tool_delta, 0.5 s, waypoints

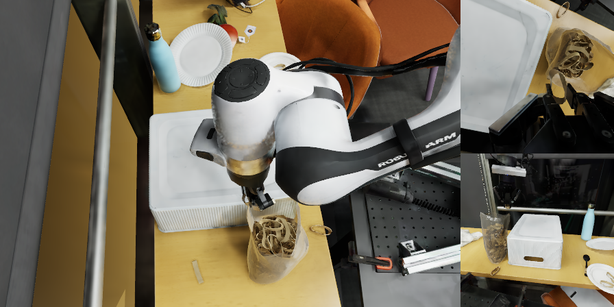R 34 704 253, 7 99 -8, 45 -10 -89, 27. Camera 985, -1 90 44, 100 1 0

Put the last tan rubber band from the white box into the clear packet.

R511577516499496503473
